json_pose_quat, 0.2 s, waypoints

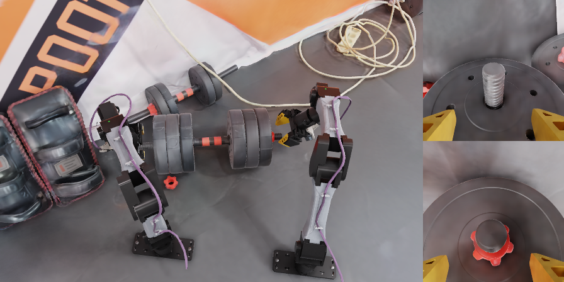R 416 -124 130, -8 67 -74, -98 -20 -8, 65. L 294 350 156, 41 -18 -89, 90 20 38, 61. Camera -361 20 1265, 53 7 -84, 13 -99 0
{"right": {"position": [0.416, -0.124, 0.130], "rotation": [0.256, -0.734, 0.576, 0.253], "gripper": 0.065}, "left": {"position": [0.294, 0.350, 0.156], "rotation": [0.221, 0.630, 0.741, 0.069], "gripper": 0.061}}

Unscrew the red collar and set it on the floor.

{"right": {"position": [0.415, -0.121, 0.127], "rotation": [0.249, -0.732, 0.579, 0.257], "gripper": 0.064}, "left": {"position": [0.296, 0.349, 0.151], "rotation": [0.221, 0.631, 0.740, 0.070], "gripper": 0.060}}
